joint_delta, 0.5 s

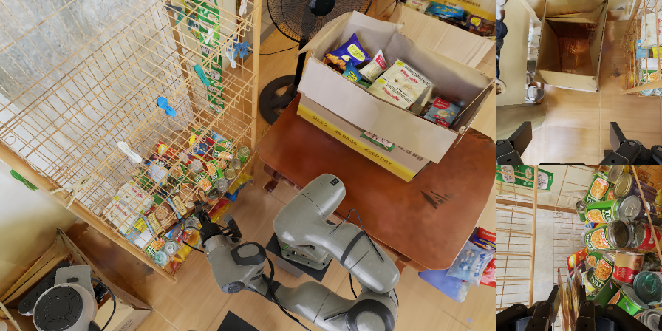R joints -16 -89 128 -165 58 149 161, 355 -126 550, 77 -54 -34, -33 12 -94, 25. L joints -85 -92 36 -142 64 61 -45, 350 311 838, 28 13 -95, -7 -99 -15, 88. Camera -14 133 1757, 22 -37 -90, -85 -52 0

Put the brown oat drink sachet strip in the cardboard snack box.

R663535244443325176405475
